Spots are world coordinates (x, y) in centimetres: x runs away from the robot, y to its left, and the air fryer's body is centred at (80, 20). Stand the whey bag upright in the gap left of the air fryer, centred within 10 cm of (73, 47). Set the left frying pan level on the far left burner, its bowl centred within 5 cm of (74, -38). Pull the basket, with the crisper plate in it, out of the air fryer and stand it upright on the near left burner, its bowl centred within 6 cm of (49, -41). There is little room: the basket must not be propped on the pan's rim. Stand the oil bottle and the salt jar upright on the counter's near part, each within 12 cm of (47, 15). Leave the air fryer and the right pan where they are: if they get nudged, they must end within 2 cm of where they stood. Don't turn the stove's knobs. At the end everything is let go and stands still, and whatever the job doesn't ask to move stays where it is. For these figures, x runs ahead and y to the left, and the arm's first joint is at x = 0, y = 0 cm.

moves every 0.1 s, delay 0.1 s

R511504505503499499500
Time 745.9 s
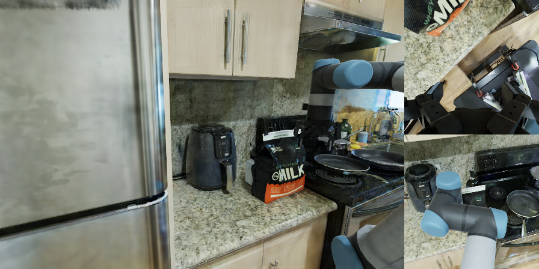C512 R603552420499600501594501467085

R522508511505499499500
R540515519509498498500
R550519524511497497500
R559523528514496496500
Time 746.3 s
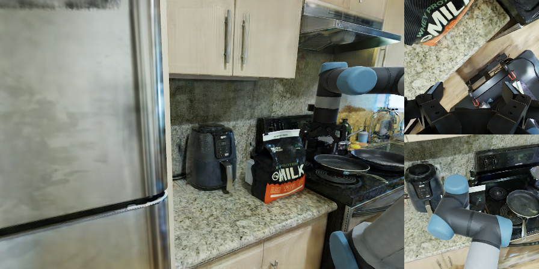C512 R613555425501600509595502469085

R560524529514496496500
R561524529514496497500
R560524528513496497500
R560524528513497497495
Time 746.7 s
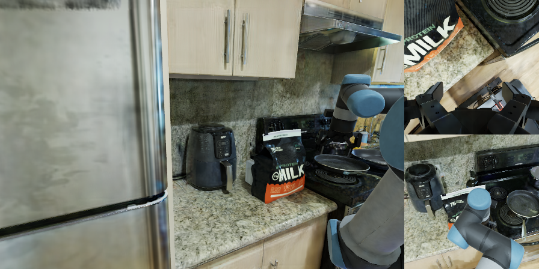C512 R638564438505595530597502475085

R560525528513497497495
R560526529513497497491
R560526529512496497495
R560526528512496498488
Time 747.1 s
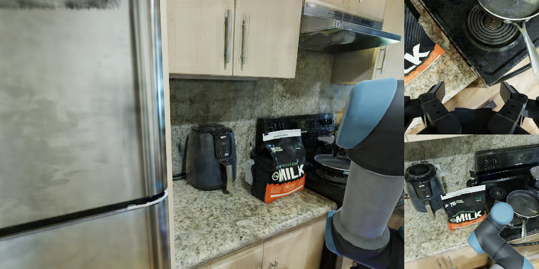C512 R661571449508588546598501479076

R560526528511497498492
R560526528511497498485
R559526529511497498492
R557525527511497498485
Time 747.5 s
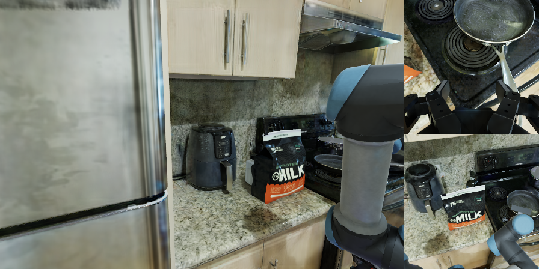C512 R681578458509581558599501483064

R554524525510497498492
R540519519508498499490
R530514514506498499500
R513508506
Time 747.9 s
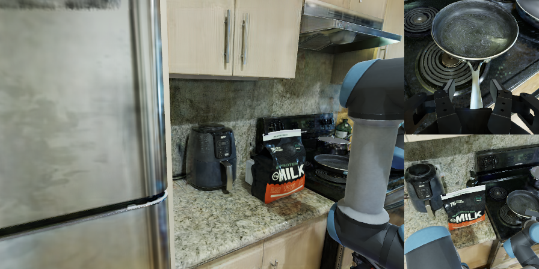C512 R700586467509572569599500487050

R506505502
R499502499
hold
hold
R499502500
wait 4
R499513509
R499525519
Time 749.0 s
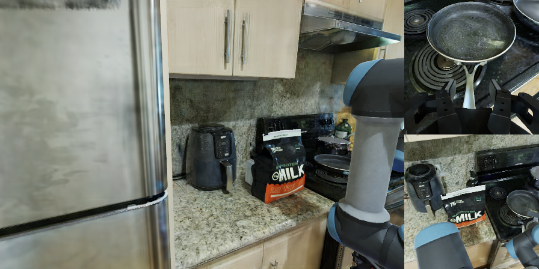C512 R701587468509572569599500487050

R499533525
R500532523
R500526516
R501522511
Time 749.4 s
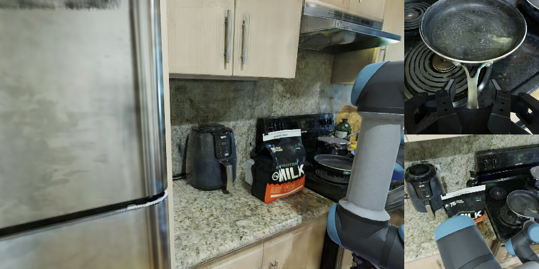C512 R701600477509572569599500487050

R501511505500501500460
R500505502500501500460
R500499500500501500460
R500499500500500500466
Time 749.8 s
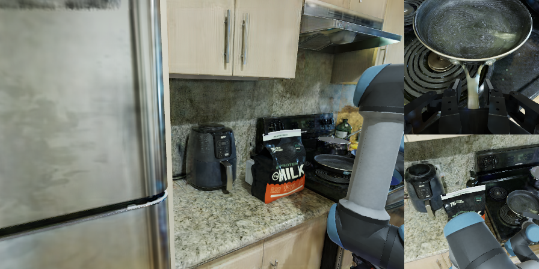C512 R701603478509572569599500486019

R500499501500500500481
R500499501500500500481
R500499501500500500481
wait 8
R500489503503500499490
R500479507506499499490
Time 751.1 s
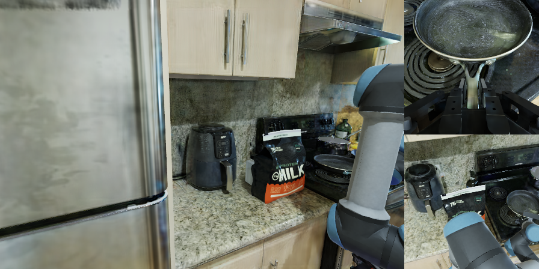C512 R701602478509572569599500486019

R502475513508495499490
R503479517507490499490
R506487522504481499490
R507494526502475499490
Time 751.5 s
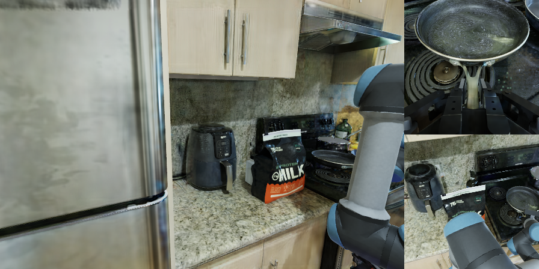C512 R701595483501566575600500498019

R508498531501470500490
R507500534501469500490
R506500539501467500490
R504500542501467499490
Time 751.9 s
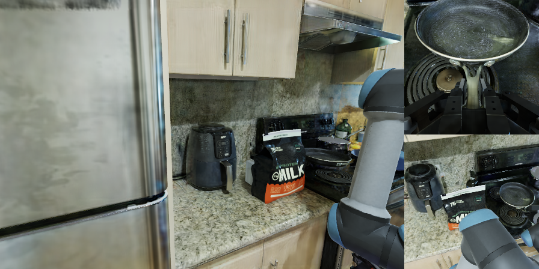C512 R704595495472566570593501537019

R500500548501467500490
R497500552501467500490
R494501557501468500490
R492501560501469500490
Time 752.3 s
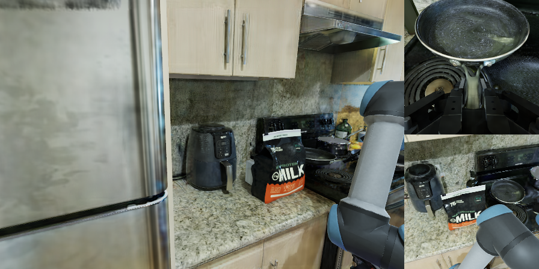C512 R703596514446566552570500572019

R491502559501471500490
R491501556501472500490
R493504544501478500490
R495507534500483500490
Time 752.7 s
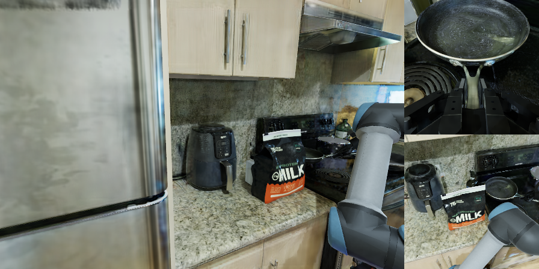C512 R700596534431566530540500592019

R497512519500490500490
R498515512500494500490
R499517504500498499490
R500516502
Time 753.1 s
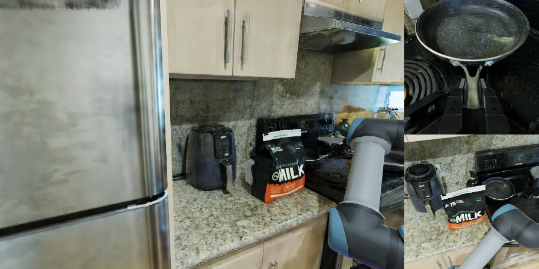C512 R699601539429566523531500595019

R501511500
R500504500
hold
R500502500
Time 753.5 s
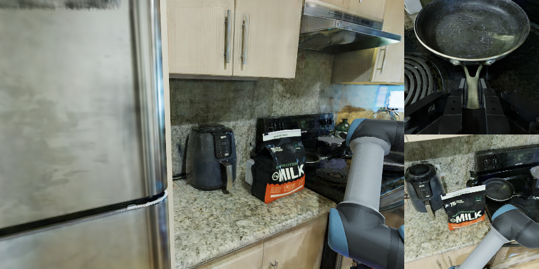C512 R700603539430567524531499595019

R500502500
R500502500
R500503499
R500502499
R500502499499501500536
R500501500499500500536
R500500500500500500536
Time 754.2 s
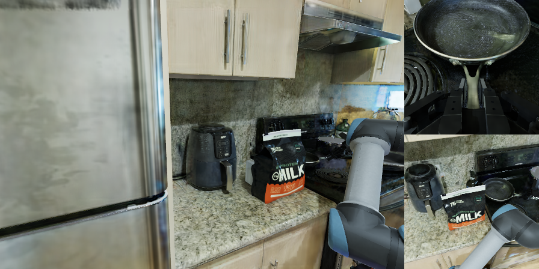C512 R699603539430567524532500595028

R500500500500500500527
R500500499500501500514
hold
hold
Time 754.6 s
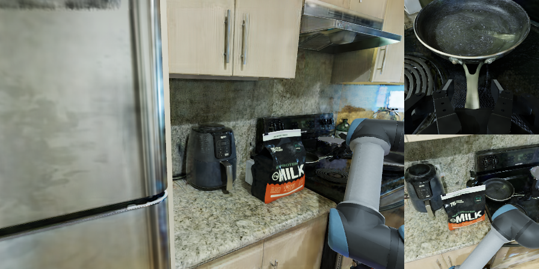C512 R699603539430567524532500595055

hold
hold
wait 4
R504487499
R507474498
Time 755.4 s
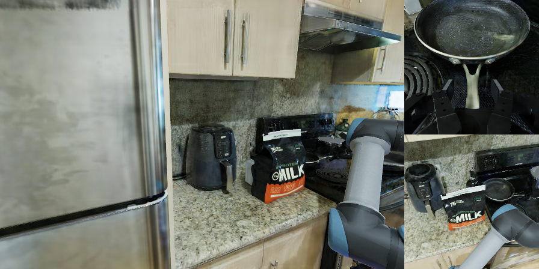C512 R700602539430567524532500595055

R505460494500498500500
R501455489500497499500
R485454477500494497500
R471456468501491496500
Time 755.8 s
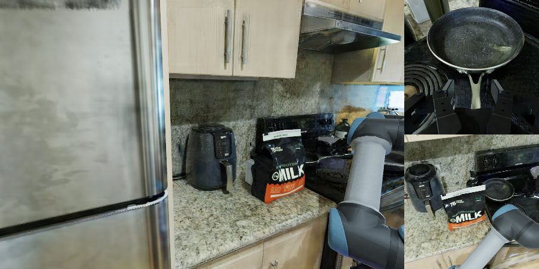C512 R700589536429567522530500596055

R458458460501488495500
R455459458501487495500
R453460456500487495500
R453460456500487495500
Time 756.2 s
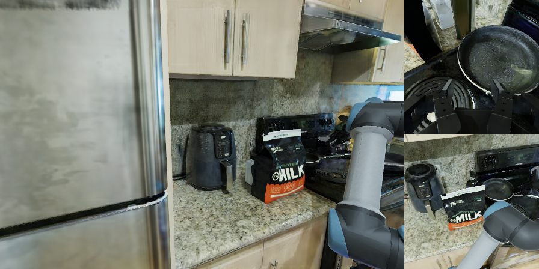C512 R684572520431572511514498599055

R453461457500487495500
R453461457501487495500
R453461456501487495500
R453461456500488495500
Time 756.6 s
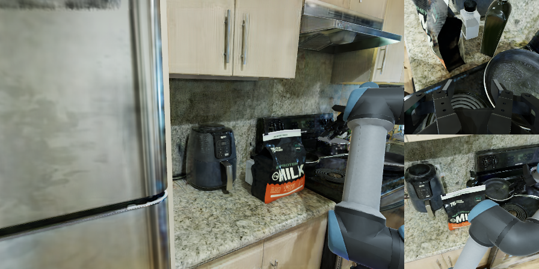C512 R669559506434576502500497600055

R450463458500487495500
R448465460500487495500
R443469464500485495500
R440472467500485494500
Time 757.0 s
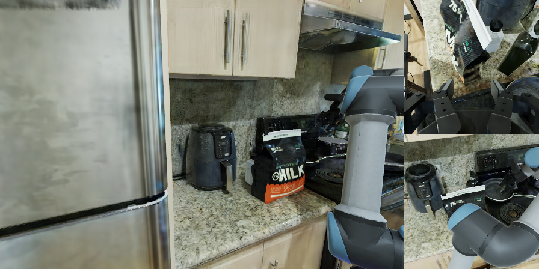C512 R648544489441580491481497598055

R434481477500485494500
R430487484501485494500
R429496494500486495500
R431501499500486495500
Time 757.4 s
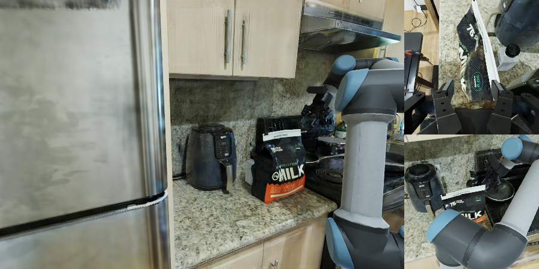C512 R624538483450584482463498593055

R447503503500489496495
R462503503500492497495
R483502502500496498495
R493503502
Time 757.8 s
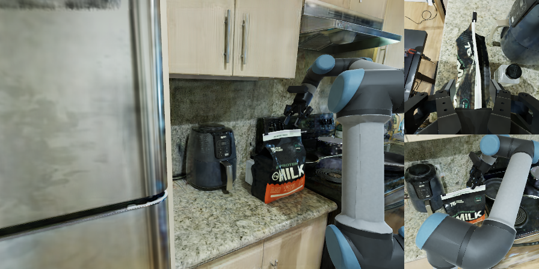C512 R609538483455586477453499588050

R500502502
R500502502
R499502502
R500502502
hold
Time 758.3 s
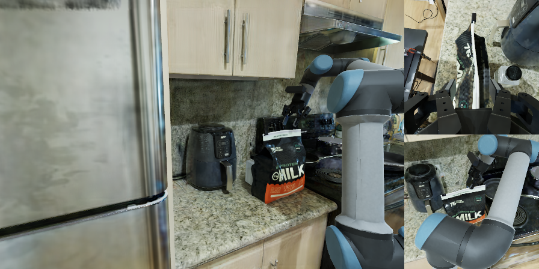C512 R608538483456587476452500588050

hold
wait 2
R493508498500499500500
R486516496500497500500
R481523493500496500500
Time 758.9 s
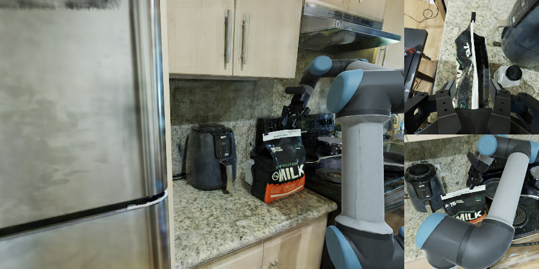C512 R606541483456587476451500587050

R480525492500496500500
R484523492
R487520493
R491517494
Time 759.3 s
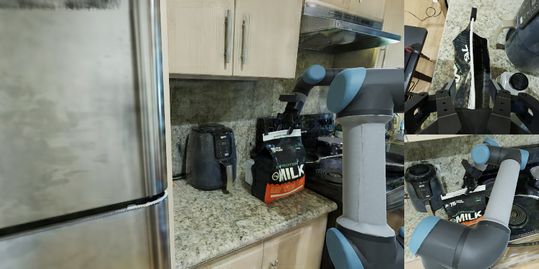C512 R600550481457587474448500585050

R492516494
R495509496500499500460
R497503497500499500460
R499499498500500500460
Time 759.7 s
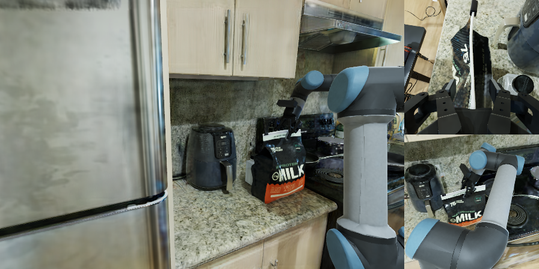C512 R598554480458587473447500585034

R499499498500500500466
R499499498500500500482
R499499499501500500489
R500499499501500500490
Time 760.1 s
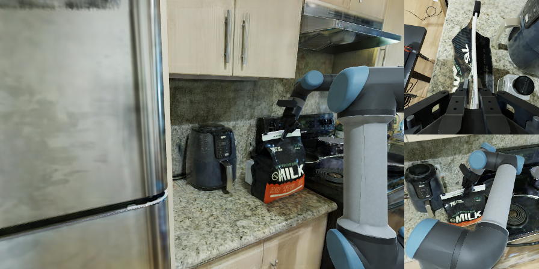C512 R598554480458587473447500585010

R500499499500500500490
hold
hold
hold
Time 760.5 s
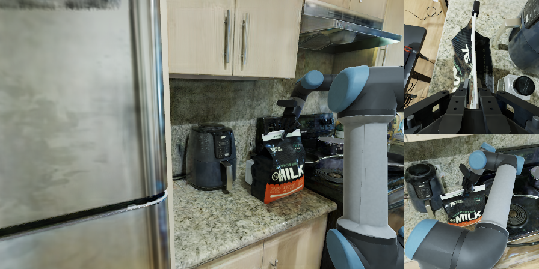C512 R598554480458587473447501585009

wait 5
R502491495
R503483491
R499482481
R494487474
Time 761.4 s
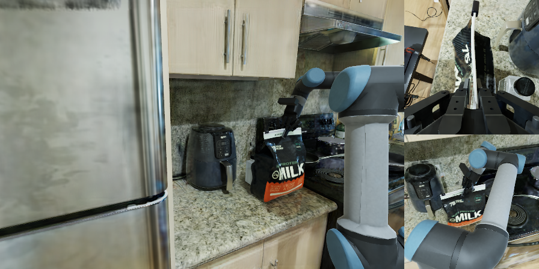C512 R598550477458587473447501585009

R486493459
R480495450501501500491
R468497445501504501491
R459498448500507501491
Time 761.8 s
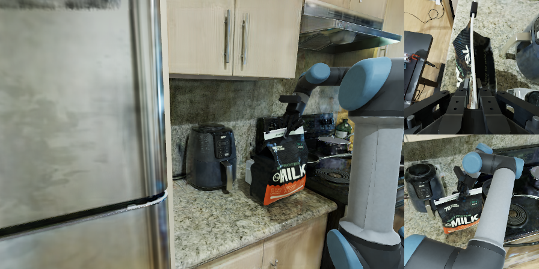C512 R593548463458587474448500586009

R448499455500511500491
R443499460500514500491
R439499466500516500491
R437499469500517501491
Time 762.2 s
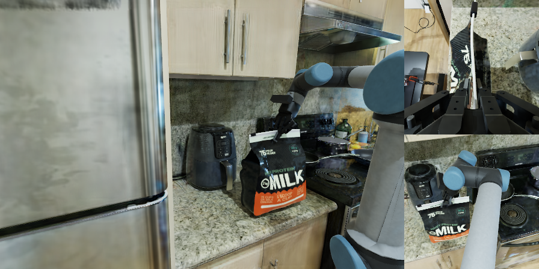C512 R572548445453587482464500593009

R436500472500518500491
R436500472500518500491
R435500474500519500491
R434500476500521501491
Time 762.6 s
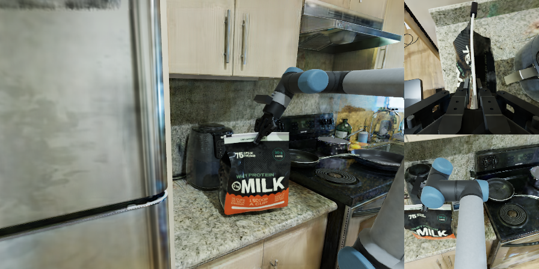C512 R548548436451587493486500599009

R433501482500525501491
R433502485500527500491
R433503493500531500491
R433505498499534500491
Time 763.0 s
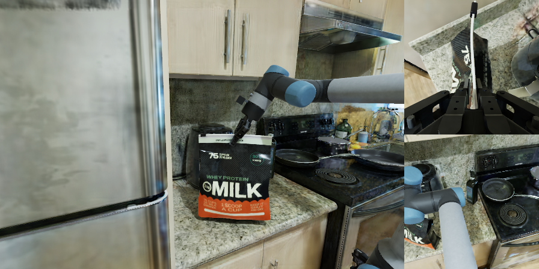C512 R527548431451587508515500599009

R436505506500536501491
R439504511500536500491
R441503518501536500491
R440503522500536500491
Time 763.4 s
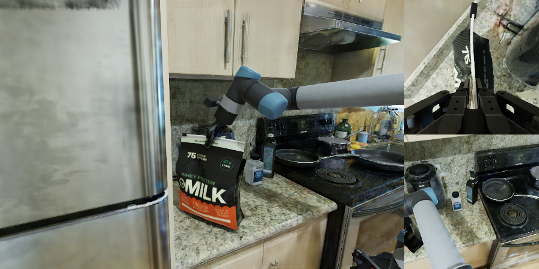C512 R501550434461587531562500578009

R443502529501531501491
R447501534500525501491
R454499541501517500491
R457499543500512500491
